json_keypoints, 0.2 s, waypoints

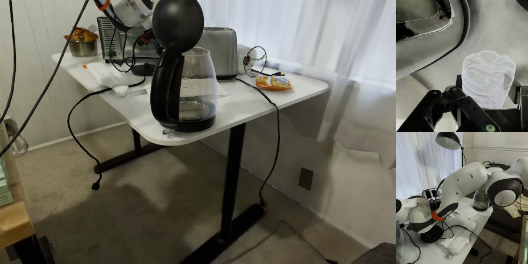R 774 288 31, 42 -40 -81, -29 79 -54, 59. Camera 117 -645 273, 57 67 -47, 77 -63 3
{"arm": {"points": [723.2, 336.7, 128.6, 785.2, 257.0, 52.6, 762.0, 319.5, 9.6]}}

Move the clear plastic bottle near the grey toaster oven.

{"arm": {"points": [723.4, 337.3, 129.8, 779.5, 273.2, 42.9, 768.1, 305.0, 21.4]}}
